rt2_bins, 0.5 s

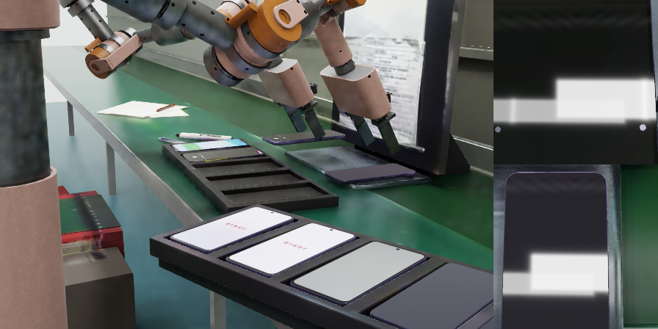R 668 -93 78, 50 0 -87, 0 -100 0, 78. L 608 80 77, 50 -2 -87, 0 -100 2, 75. Camera -8 -1112 330, 36 90 -24, 93 -37 0

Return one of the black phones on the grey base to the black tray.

0 128 128 128 128 128 128 0 38 111 127 118 123 123 67
